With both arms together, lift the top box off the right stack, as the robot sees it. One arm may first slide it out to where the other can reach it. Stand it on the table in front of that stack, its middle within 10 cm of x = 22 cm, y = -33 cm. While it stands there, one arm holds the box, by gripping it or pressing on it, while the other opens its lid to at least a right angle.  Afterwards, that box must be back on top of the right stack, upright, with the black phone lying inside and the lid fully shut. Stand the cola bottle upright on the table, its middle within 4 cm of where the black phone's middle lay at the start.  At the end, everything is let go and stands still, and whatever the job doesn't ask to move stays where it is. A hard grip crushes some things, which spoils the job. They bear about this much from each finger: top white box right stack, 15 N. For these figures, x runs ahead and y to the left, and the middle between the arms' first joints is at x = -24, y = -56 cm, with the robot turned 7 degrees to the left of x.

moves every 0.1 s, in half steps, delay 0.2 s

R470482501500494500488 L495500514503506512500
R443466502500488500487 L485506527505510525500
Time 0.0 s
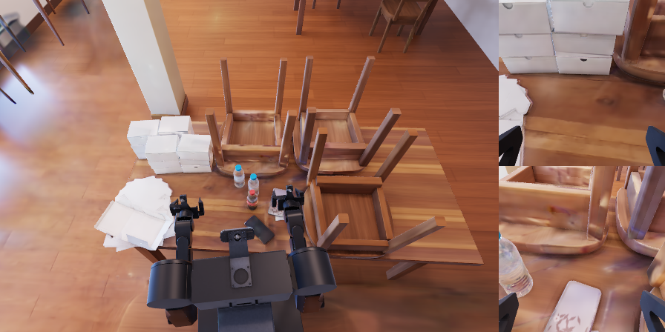C555 R537789408488537592599499513099e562800295 L425789396491536593600502508099e424800279

R408442511504480498476 L472514541508514539500
R394434517506476499484 L464512557509518547500
R376448527506474501477 L464514561507520549500
R373466537504474500485 L464516559509518549500
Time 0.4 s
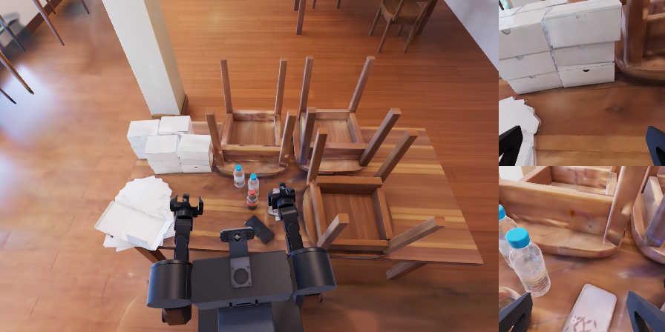C555 R525783409480539590597498523072e560800300 L424788401493528596598522501099e417798281

R365484544500474500478 L464518559509518549500
R366496548498474498487 L464520559507518547500
R366502550498474498480e462478591 L460516558507518549500
R370506555498474496487e468470595 L458516558507518549500
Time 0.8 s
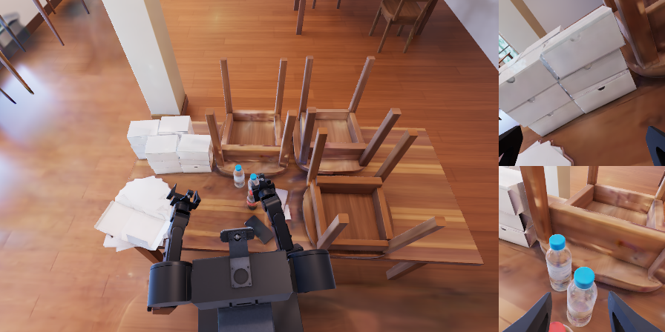C555 R501776415464535586592496540041e551799316 L420788412500515599583555491099e403793290

R381514558499474494483 L458516558509516549500
R389520561496476498490 L454518559509514549500
R397532566496476498489 L456520560507516547500
R404536572496478498494e478444594 L452518559509516547500
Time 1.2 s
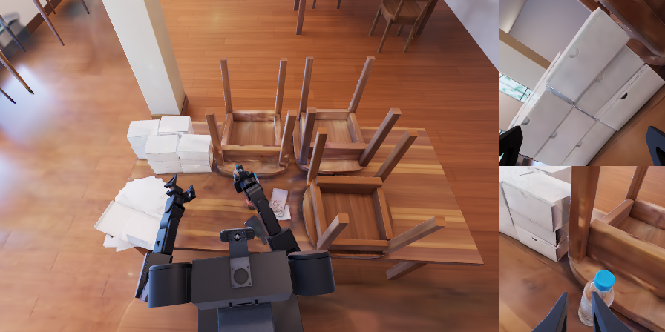C555 R477776426450535579583492555016e545794334 L415789424511507599557581488099e393786300

R418546574494482495491e480440592 L448516559509514549500
R426554571495486491500 L447520561507512549500
R443566562492494495500 L454518572507512545500
R443568548492496497500 L457518582508510541500
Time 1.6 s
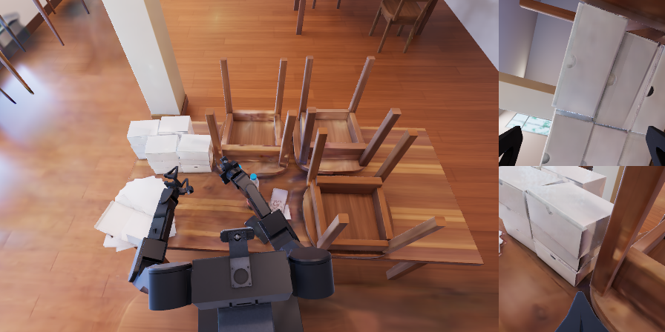C555 R459780440439534572573490567000e539784350 L411789435525502597524597492099e388778313

R465550523492498497500 L475518586501502524500
R489528507492500495500e500480520 L501524587495496506500
R498508500e509490513 L517524550
L504520521494498499500
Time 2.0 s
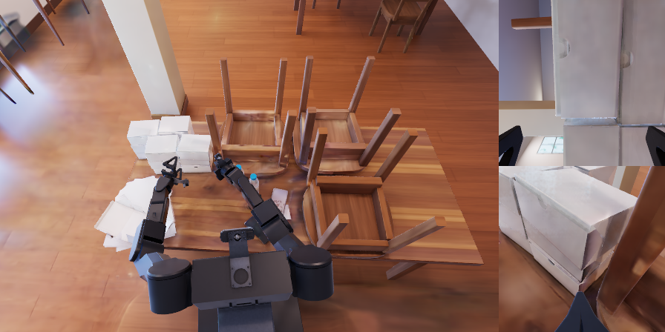C555 R450789448437536569572492569000e533777358 L406789450531502595499600498099e389770329

R507496509 L486510501
R507496509 L484506498
R505498507 L484508496
R506500505 L484506498
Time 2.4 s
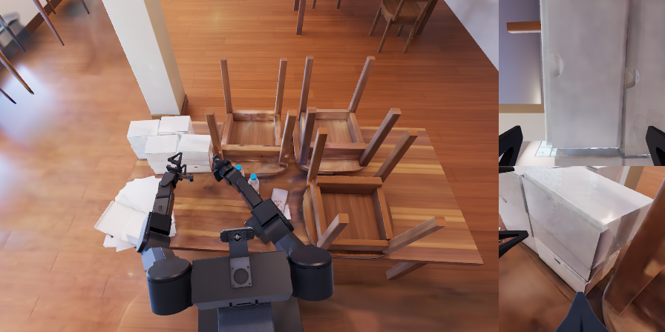C555 R448789447437537568571491570000e534776359 L410790456532502595500600498099e394768336

R504502502 L484506498
L486504499
L492502497
hold
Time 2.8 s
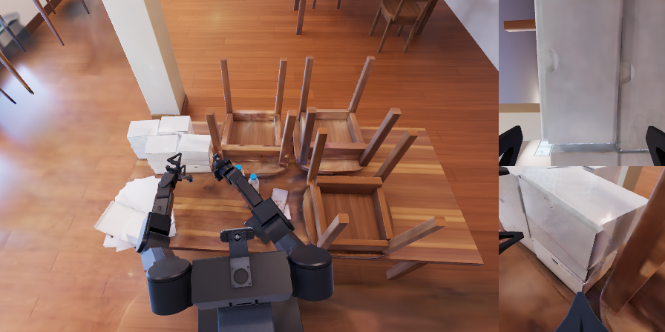C555 R449789448437537568571491570000e534776359 L409791455531503595500600497099e393768336

hold
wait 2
L502490502494500501500
L504480502488500503500
L509472509485502507500
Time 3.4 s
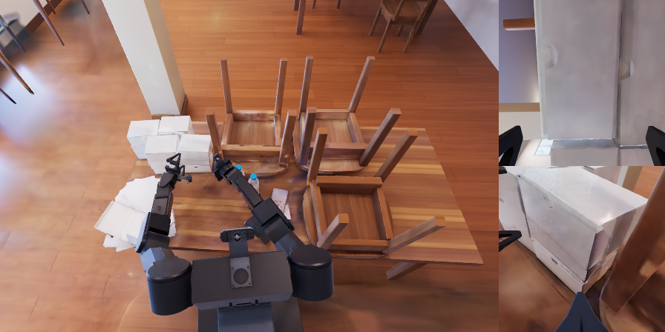C555 R449789448437537569571491570000e534776359 L408792455531506595499600494099e393768336

L514478516483502506500
L518478524483502506500
L515474526485502507500
L511478525483502508500
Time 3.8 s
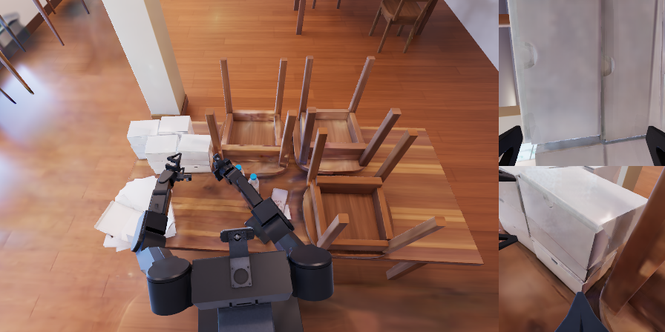C555 R449789448437537569571491570000e534776359 L408794456530522593495597478099e390764336

L511486525481502508500
L511486525481502506500
L515488526481500506500
L518494524479500506500
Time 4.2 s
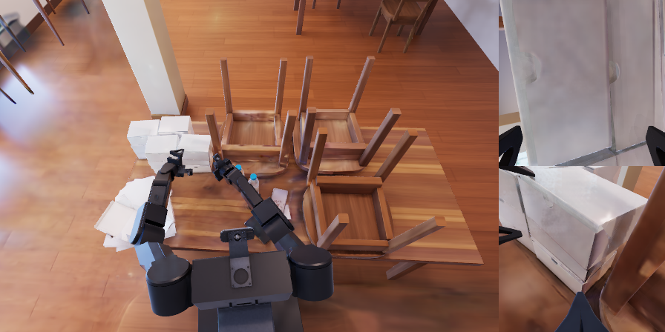C555 R449789448437537569571491570000e534776359 L409792460529537588489593464099e390758342

L532496525479504504500
L532492521492504501500
L525492515
L518504504
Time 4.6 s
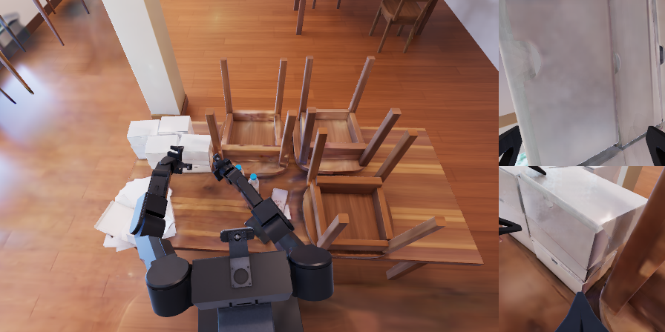C555 R449789448437537569571491570000e534776359 L409791463526551582485586452099e391751348

L518504504
L520504504
L520504504
L518502502
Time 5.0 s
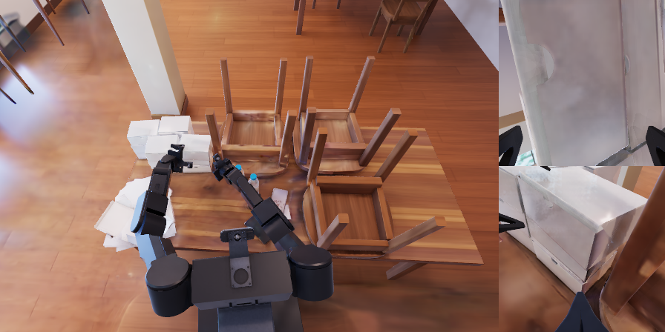C555 R449789448437537569571491570000e534776359 L409791464526551582485586451099e392750349

L514500501
L506498501
L504498500
hold
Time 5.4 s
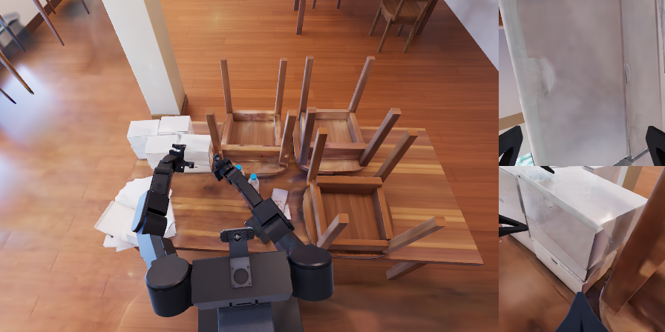C555 R449789448437537569571491570000e534776359 L411791464527551582485586451099e393751350

L503500506
L503500512
L501502514
L495500514
L493504509
L494506503
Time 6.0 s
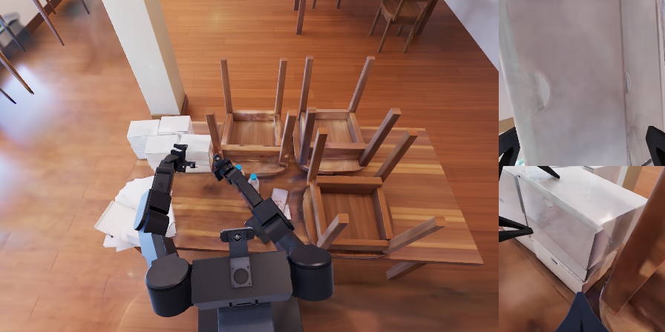C555 R449789448437537569571491570000e534776359 L412792466528551582485586452099e395750352

L496508502
L496508504
L496512502
L496514500
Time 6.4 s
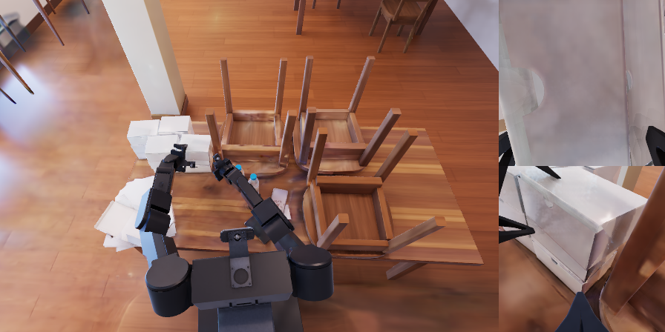C555 R449789448437537569571491570000e534776359 L412793466528550582485586452099e396750353

L496518498
L498524498
L500500500500500500500
L500500500
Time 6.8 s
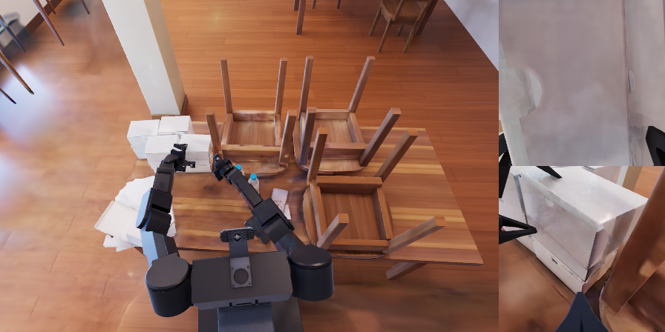C555 R449789448437537569571491570000e534776359 L412793467528549583485587454099e396750353

hold
L496502500
L498508500
L498512500
L498516498
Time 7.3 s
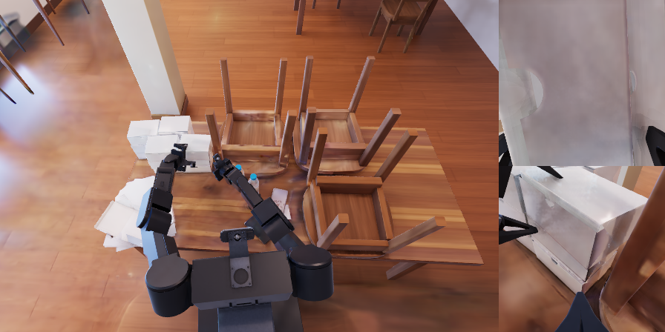C555 R449789448437537569571491570000e534776359 L412793468528548583485587454099e397750354

L498514496
L498512496
L498510498
L498508498
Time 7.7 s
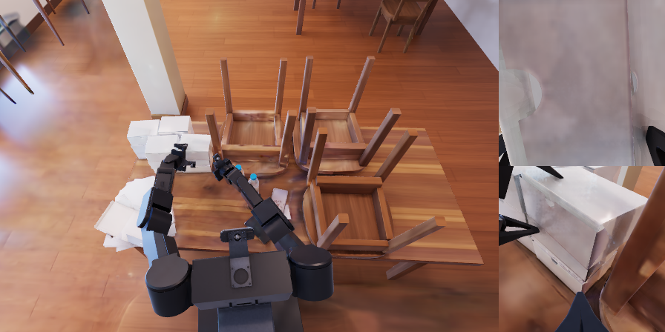C555 R449789448437537569571491570000e534776359 L412793468528547583485588455099e397750354

L498510498
L498508498
L498506498
L498506498
L498506498
L498504498
L498504498
L498506496504498500500
L499506494510498497500
L499506490513500495494
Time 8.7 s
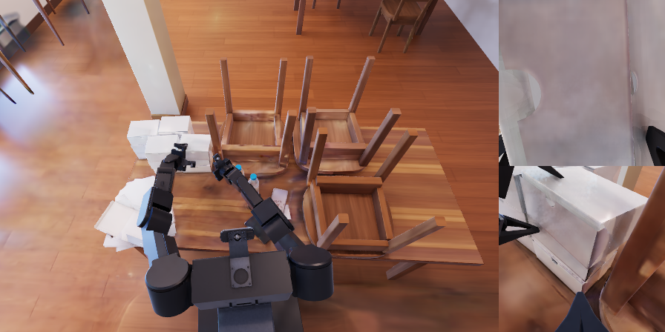C555 R449789448437537569571491570000e534776359 L412793468528547584485588455099e397750354

L493506485511500495494
L490506483515500493495
L484508480519498492500
L476502483513498493493
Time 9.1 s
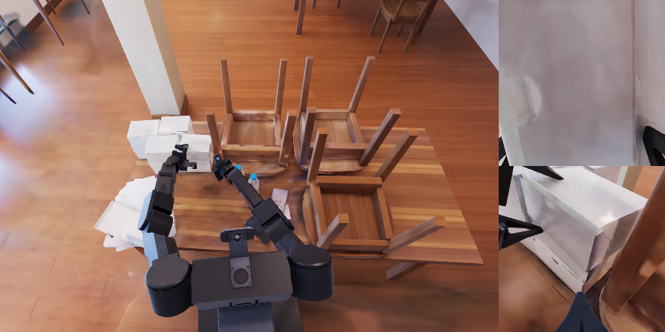C555 R449789448437537569571491570000e534776359 L414793468529539587486592463094e397753352

L475496485506498497493
L473492487508496499504
L475490487510496497506
L477490492506496497500
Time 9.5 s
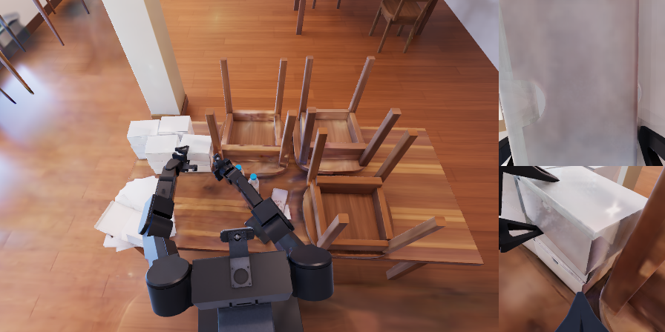C555 R449789448437537569571491570000e534776359 L415793467531531590489595471088e397756349

L474488495
L472488495
L472488495
L472490495
